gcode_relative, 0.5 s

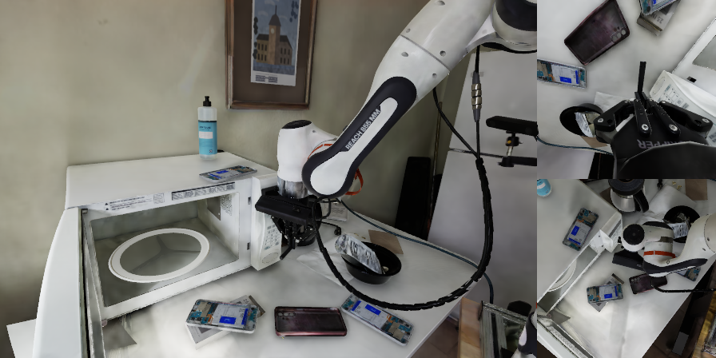R 535 -26 131, 5 -15 -99, 99 13 3, 10. Camera 197 550 524, 57 -76 -29, -79 -61 4

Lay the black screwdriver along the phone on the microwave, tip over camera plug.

G91 G1 X21.8 Y35.1 Z114.3 A0.2 B-0.3 C-3.6 S0.0
